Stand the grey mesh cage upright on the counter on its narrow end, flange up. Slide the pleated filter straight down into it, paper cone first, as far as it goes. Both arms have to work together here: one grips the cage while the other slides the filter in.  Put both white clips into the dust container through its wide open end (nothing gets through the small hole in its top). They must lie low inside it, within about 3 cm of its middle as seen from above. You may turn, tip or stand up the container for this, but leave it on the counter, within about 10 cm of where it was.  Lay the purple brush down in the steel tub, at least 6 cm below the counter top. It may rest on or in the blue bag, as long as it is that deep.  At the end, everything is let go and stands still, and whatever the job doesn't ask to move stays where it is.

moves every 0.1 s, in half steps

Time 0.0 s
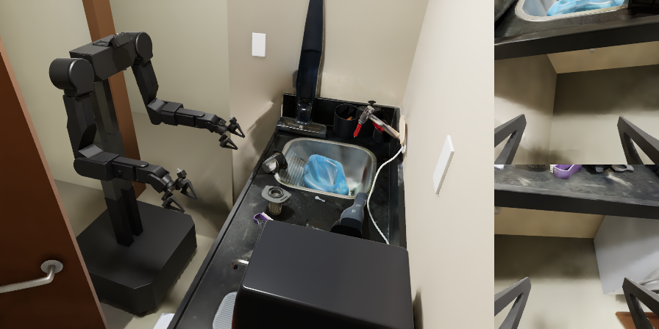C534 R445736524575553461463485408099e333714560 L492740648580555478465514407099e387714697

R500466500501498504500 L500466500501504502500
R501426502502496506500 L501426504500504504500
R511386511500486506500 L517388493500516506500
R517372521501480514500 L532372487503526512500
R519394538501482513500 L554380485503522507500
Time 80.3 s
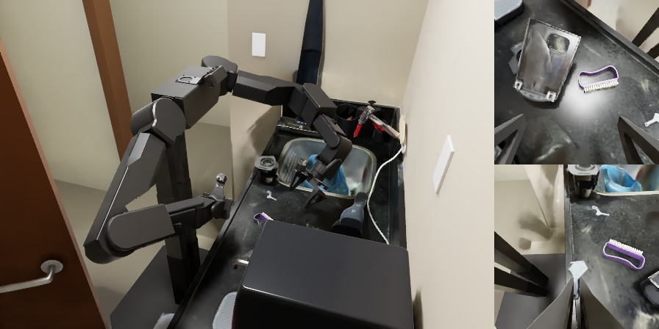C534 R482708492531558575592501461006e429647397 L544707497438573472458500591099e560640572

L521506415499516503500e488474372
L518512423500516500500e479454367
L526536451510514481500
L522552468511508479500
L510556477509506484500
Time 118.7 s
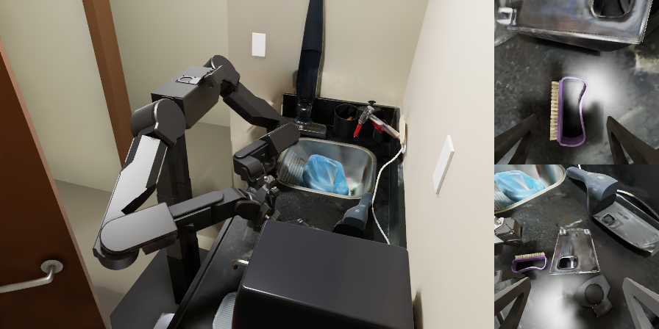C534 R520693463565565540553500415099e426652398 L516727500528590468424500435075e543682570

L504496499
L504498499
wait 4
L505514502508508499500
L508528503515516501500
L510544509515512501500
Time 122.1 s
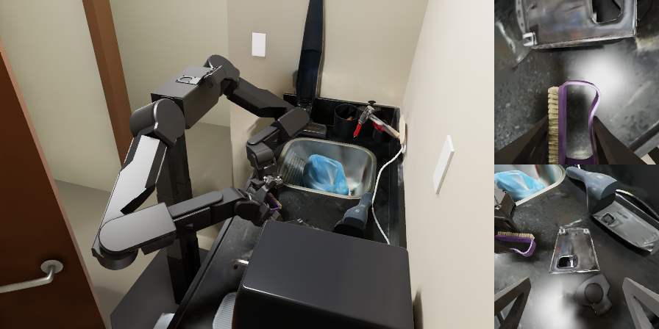C534 R520693463565565540552500415099e426652398 L522719507519594471410505456045e552668580

L532480539497508499500e516460564
L536480531496508495500
L537488535495514498500
L555498565500508500500
L545494545
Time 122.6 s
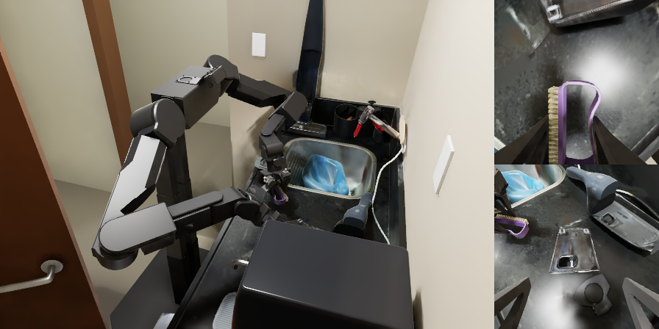C534 R520693463565565540552500415099e426652398 L530719520515594470406504465045e552660602

L544492537497504497500
L544494537495514498500
L569498563500508496500
L563496546
L557496538500502494500
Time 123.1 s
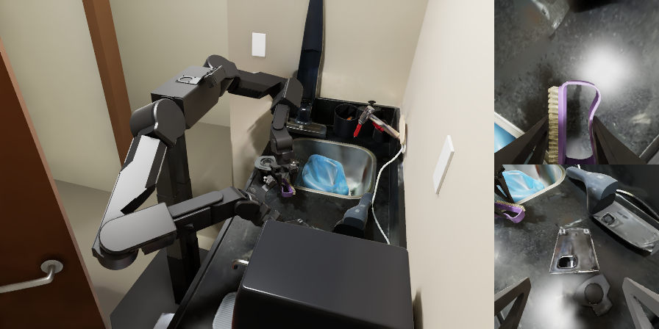C534 R520693463565565540552500415099e426652398 L538721531511594467403502475045e548652618

L549498539497510497500
L569500563500506496500e474460566
L562500549502500495500e479472547
L557500542500500496500
L549502543499510498500
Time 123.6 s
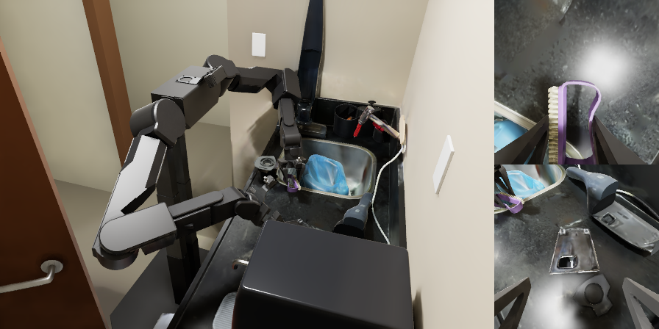C534 R520693463565565540552500415099e426652398 L546722541506593464401501486045e544645629

L567502564502506495500
L564498548502500495500
L556500545500502496500
L550502547499510498500
L567504568503506497500
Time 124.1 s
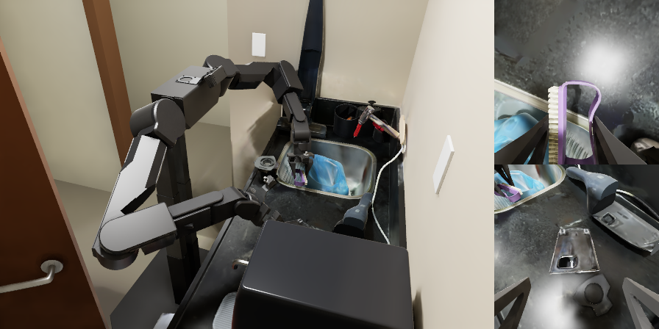C534 R520693463565565540552500415099e426652398 L555724553501593463400499495045e541639635

L562502551503502492500
L559502548502502495500e489492515
L551502549499510498500e490494512
L572502564502506493500
L553506555
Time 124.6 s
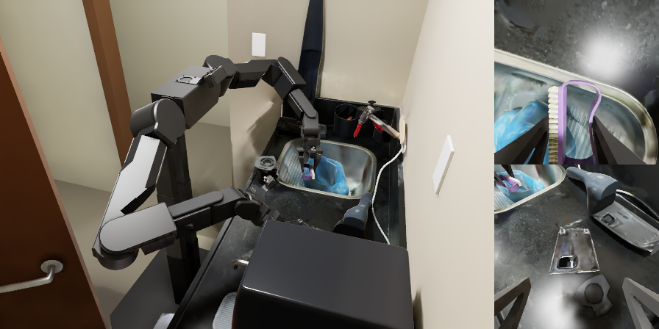C534 R520693463565565540552500415099e426652398 L565727566499593464400500504045e538637638

L552502546501502497500
L554500550499510498500
L573500562502506495500
L560496543502502493500
L556496540502504495500
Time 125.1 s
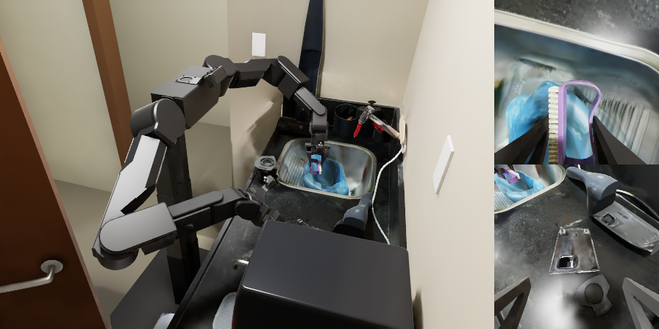C534 R520693463565565540552500415099e426652398 L574729578495593464401499512045e539635638

L551498544499512498500
L571500552500508496500
L556498534
L555496532500504496500e511508485
L550498536499512496500e516508479
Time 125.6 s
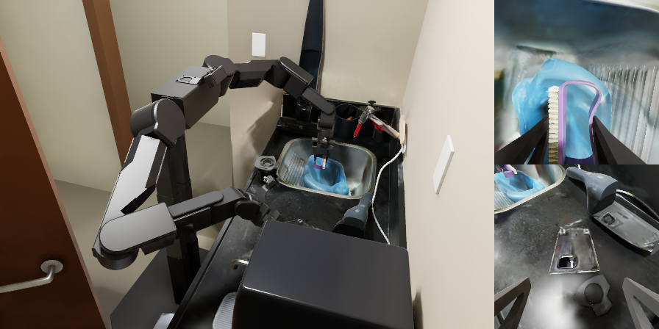C534 R520693463565565540552500415099e426652398 L584730591491593465403499523045e541636635

L561498530496502495500
L543502533502506499500
L531498514
L531498507500502496500
L526502505499506496500
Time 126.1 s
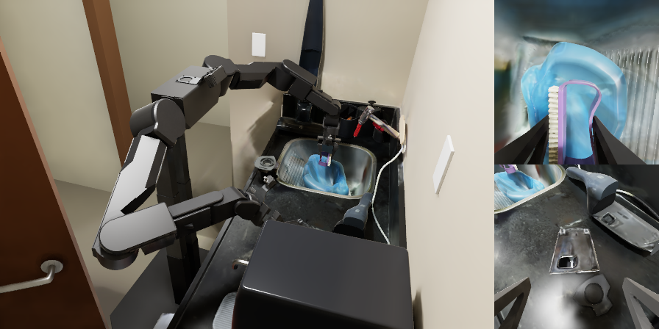C534 R520693463565565540552500415099e426652398 L589733599489593465404499527045e544637631

L524506508501506497500
L526502501
L525498499500504496500
L524498501500506496500
L522498500
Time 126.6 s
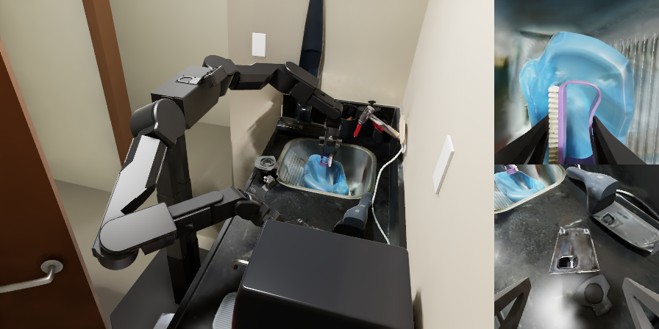C534 R520693463565565540552500415099e426652398 L592735601488593465405499530045e546638628

L522500500501504497500
L520498497
L519494493
L515490490
L515488490
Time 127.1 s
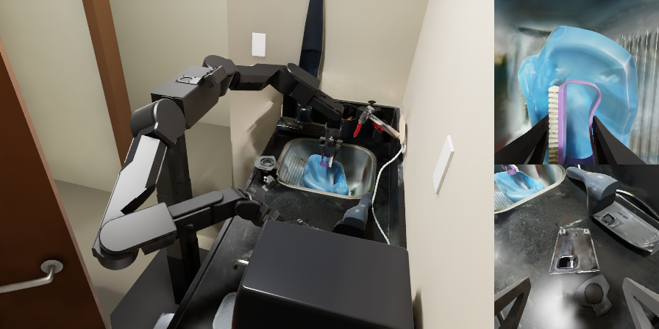C534 R520693463565565540552500415099e426652398 L593737603487593466405498531045e548639625

L513488491
L512492491
L504498494
hold
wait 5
L498530501
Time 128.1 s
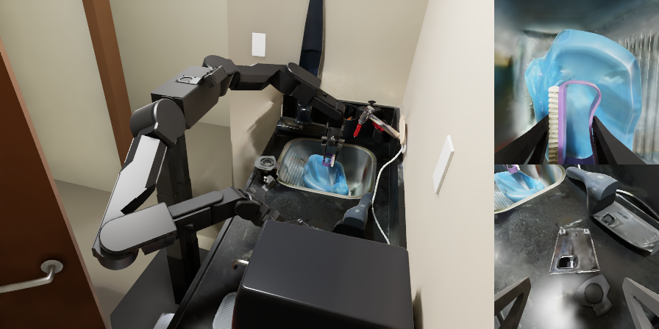C534 R520693463565565540552500415099e426652398 L595735601489593466405501532045e548639624

L496560500
L488556502
L480568510503500507500
L492572512
L488568513505498502500
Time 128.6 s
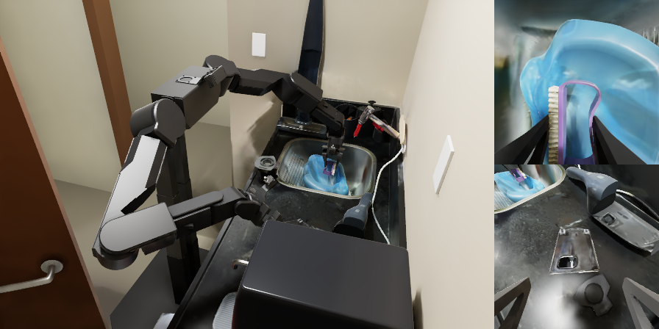C534 R520693463565565540552500415099e426652398 L596748600490593464405502533045e551647616

L483562511506498504500
L492556512
L491554514
L484546508
L491536514
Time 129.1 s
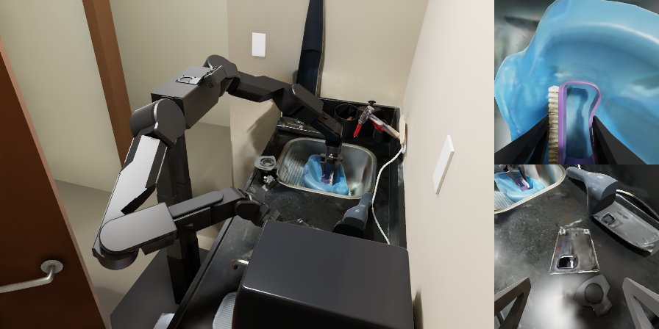C534 R520693463565565540552500415099e426652398 L596758599489593465405501532045e552656607

L491534516
L487528511
L487518509
L490510512501500502514
L488510509501500502514
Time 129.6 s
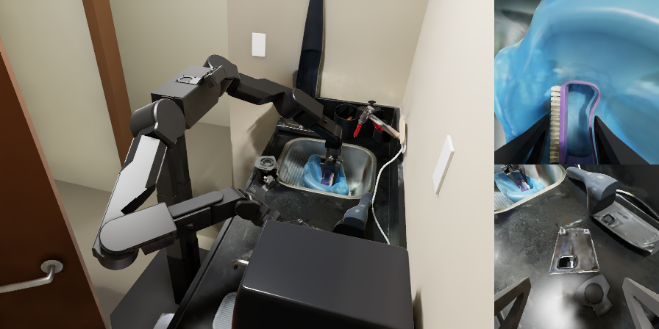C534 R520693463565565540552500415099e426652398 L596760600490593465405502532052e552659603

L488512507501500504510
L487512505
L490512506
L493506503e497502510
hold
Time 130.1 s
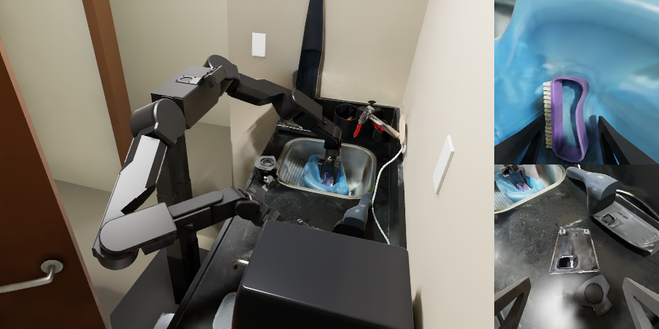C534 R520693463565565540552500415099e426652398 L595762602488594468406500533057e551661603

L500500494496496500500
hold
hold
hold
L499476503
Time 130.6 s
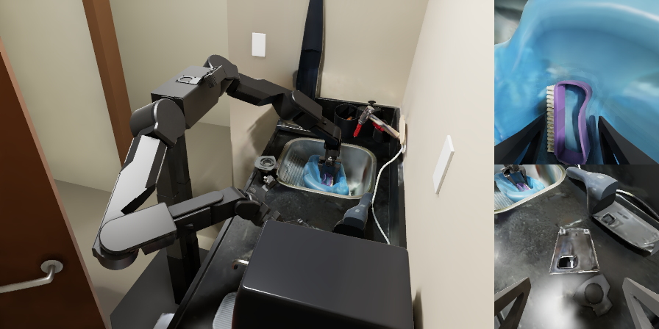C534 R520693463565565540552500415099e426652398 L594762601489594467405500532057e551660605

L499454503
L503434497
L514424482494502496500
L500416468492504497500
L490406463495504498500
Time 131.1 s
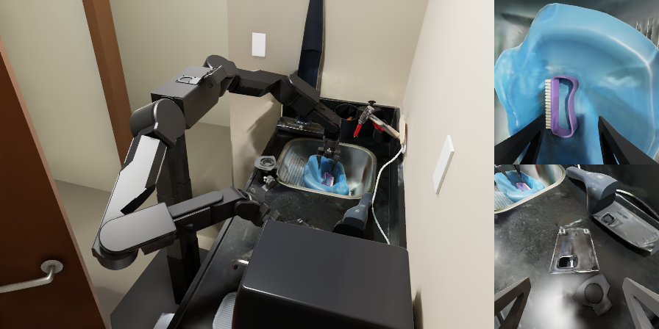C534 R520693463565565540552500415099e426652398 L591748602487594469405497530057e549648620

L487400466494504496500
L490402463492504495500
L493440471493504498500
L504472481496504495500
L508490493
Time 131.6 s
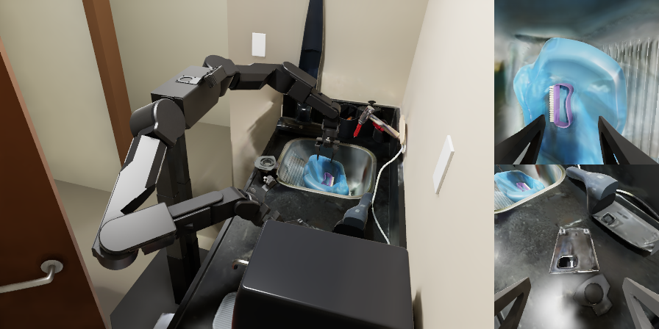C534 R520693463565565540552500415099e426652398 L588735599488594467405498531057e544639631

L505490490
L507492495
L507492495
L506492498
L506494498
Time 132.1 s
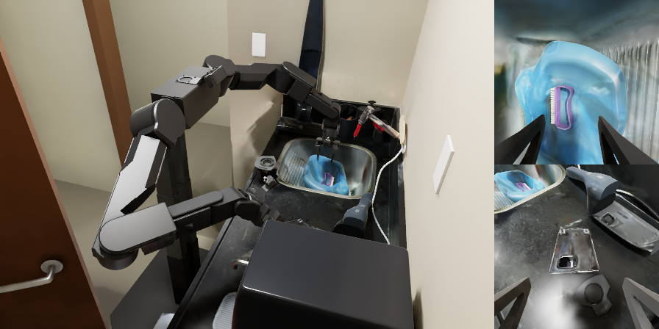C534 R520693463565565540552500415099e426652398 L588735598488593467405499532057e544639631

L506494498
L504498500
hold
hold
hold
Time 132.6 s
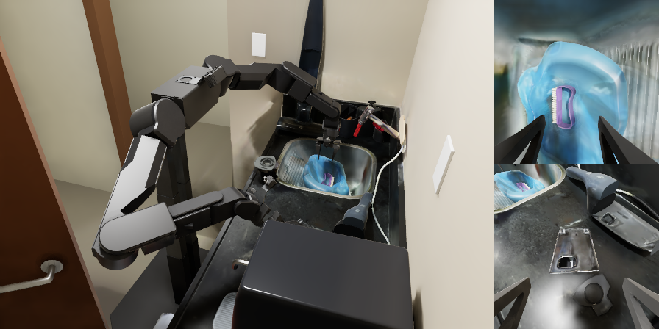C534 R520693463565565540552500415099e426652398 L589734598488593466405500532057e544639631

hold
hold
hold
hold
hold
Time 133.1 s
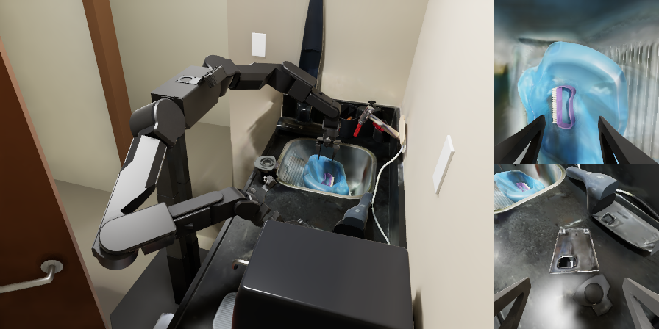C534 R520693463565565540552500415099e426652398 L589734598488593466405500532057e544639631

hold
hold
hold
hold
hold
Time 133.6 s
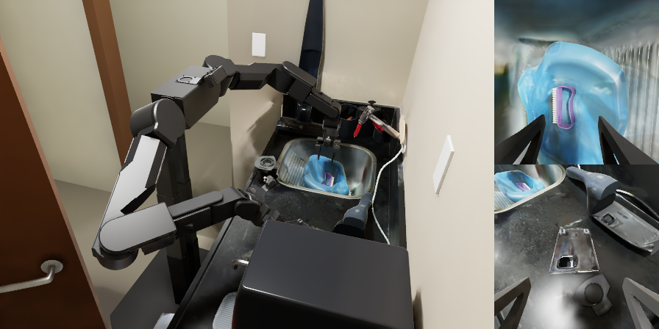C534 R520693463565565540552500415099e426652398 L589734598488593466405500532057e544639631

done
